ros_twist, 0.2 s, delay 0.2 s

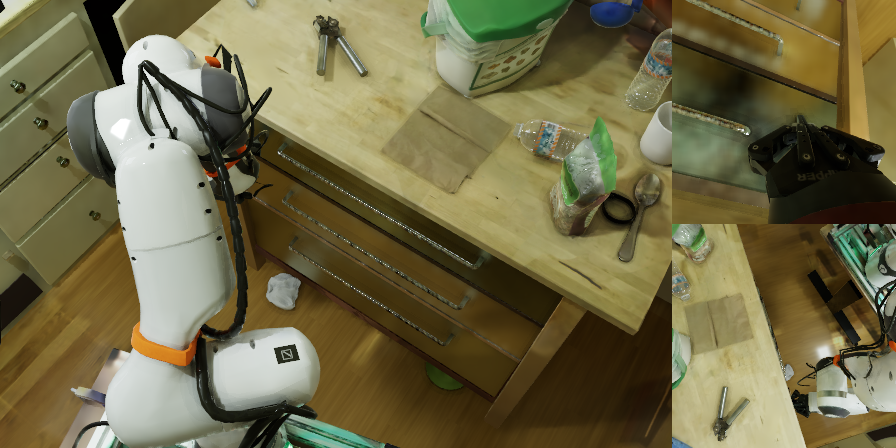R 618 251 -158, 72 -21 -66, 5 97 -25, 0. Camera -185 -219 1032, 48 17 -86, 33 -94 0

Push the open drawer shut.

twist: {linear: {x: -0.001, y: 0.001, z: -0.003}, angular: {x: 0.00, y: 0.00, z: 0.00}}
gripper: {position: 0.000}
